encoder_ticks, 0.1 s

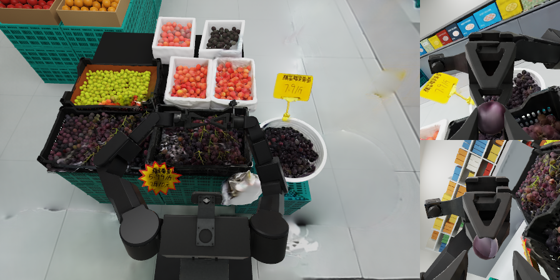R joints -46 17 23 -90 -114 -14 67, 489 -21 334, 2 100 0, 42 -1 -91, 39. L joints 71 -34 -63 79 45 -51 13, 487 14 336, 0 -100 -1, -90 0 -43, 20. Camera -103 1 1181, 51 -1 -86, 2 -100 2
1520,2247,2305,1022,752,1888,2809,39,2851,1663,1330,2945,2559,1473,2191,20

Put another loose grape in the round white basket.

1513,2232,2318,1022,760,1885,2803,40,2851,1663,1330,2945,2559,1473,2191,17
